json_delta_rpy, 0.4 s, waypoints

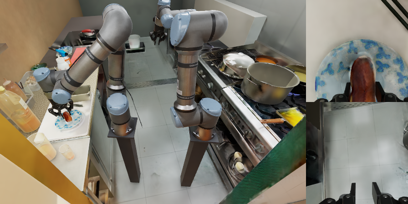R 602 67 306, 28 16 -95, 18 -98 -12, 28. L 16 607 81, 0 0 -100, 69 -72 0, 40. Camera -593 0 800, 72 7 -69, 7 -100 -2

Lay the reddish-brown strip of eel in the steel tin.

{"right": {"position": {"x": 0.0, "y": 0.0, "z": -0.1}, "rotation": {"roll": -0.1, "pitch": 0.0, "yaw": 0.0}}, "left": {"position": {"x": 0.0, "y": 0.1, "z": 61.0}}}
